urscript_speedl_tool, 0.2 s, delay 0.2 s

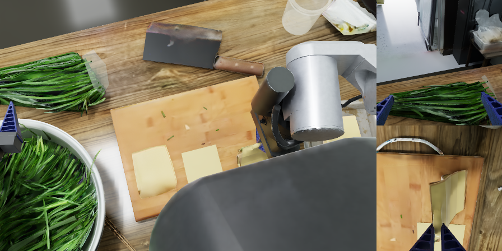R 146 773 170, 0 100 0, 32 0 -95, 9. L -366 671 213, -1 29 96, 100 -4 3, 103. Camera 900, 0 97 26, 100 0 0

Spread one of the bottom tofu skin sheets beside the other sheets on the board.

speedl(in_tool([-0.001, -0.083, 0.075, 0.00, 0.00, 0.00]), a=5) # right
rq_move(244) # right
speedl(in_tool([0.000, 0.000, 0.000, 0.00, 0.00, 0.00]), a=5) # left
rq_move(0) # left
